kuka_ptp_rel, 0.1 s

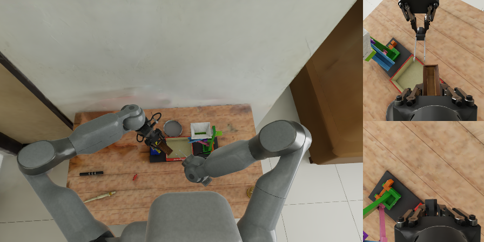R joints 60 68 -113 128 -36 18 -47, 355 -95 117, 30 -4 -95, -66 72 -23, 25. L joints 137 52 -94 -94 -26 -4 59, 447 54 186, -12 -39 -91, -68 70 -21, 34. Camera 48 -18 1272, 44 -2 -90, -4 -100 0

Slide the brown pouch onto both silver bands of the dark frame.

R: PTP_REL {A1 0.00, A2 0.09, A3 0.11, A4 -0.10, A5 0.12, A6 0.02, A7 -0.01}
R: GRIP(0.0)
L: PTP_REL {A1 -0.10, A2 0.38, A3 -0.03, A4 0.16, A5 0.22, A6 -0.05, A7 0.05}
L: GRIP(0.0)
